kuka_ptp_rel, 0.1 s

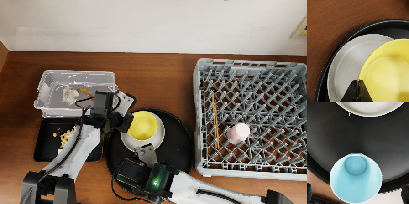R joints 70 94 73 -60 14 49, 150 49 140, 28 8 -96, 32 -95 2, 94. L joints -7 90 55 -24 21 14, 361 136 115, 42 -44 -79, -52 -83 18, 4. Camera 35 39 913, 44 1 -90, 2 -100 0

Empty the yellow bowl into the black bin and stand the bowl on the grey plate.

R: GRIP(94.2)
L: PTP_REL {A1 0.01, A2 -0.02, A3 -0.05, A4 -0.02, A5 0.01, A6 0.02}
L: GRIP(0.0)
